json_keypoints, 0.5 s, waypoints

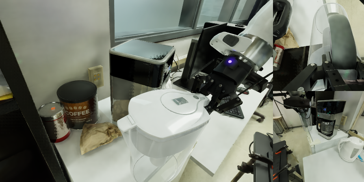R 460 174 396, 26 52 -82, -90 44 0, 34. Camera 430 525 650, 46 -70 -55, -80 -59 7
{"arm": {"points": [429.7, 111.6, 494.0, 484.3, 161.8, 396.0, 436.2, 185.6, 396.0]}}

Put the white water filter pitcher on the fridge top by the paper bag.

{"arm": {"points": [490.0, 216.1, 474.5, 539.1, 265.6, 376.3, 522.6, 277.9, 376.4]}}
